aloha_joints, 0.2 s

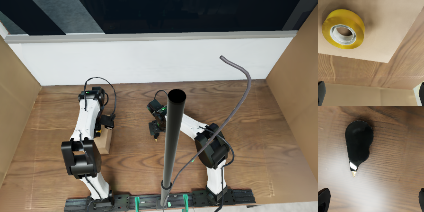R joints 36 111 86 -55 5 27, 336 -21 102, 18 3 -98, 17 -99 0, 93. L joints 3 102 93 -85 -22 82, 306 329 198, -8 39 -92, -98 -18 1, 92. Camera -119 28 1008, 56 -4 -83, -5 -100 1
[0.048, 1.772, 1.615, -1.481, -0.390, 1.434, 0.99, 0.623, 1.946, 1.508, -0.961, 0.083, 0.466, 1.00]

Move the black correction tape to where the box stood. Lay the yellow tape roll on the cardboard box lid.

[0.048, 1.772, 1.615, -1.481, -0.390, 1.434, 1.00, 0.623, 1.944, 1.497, -0.952, 0.079, 0.465, 1.00]
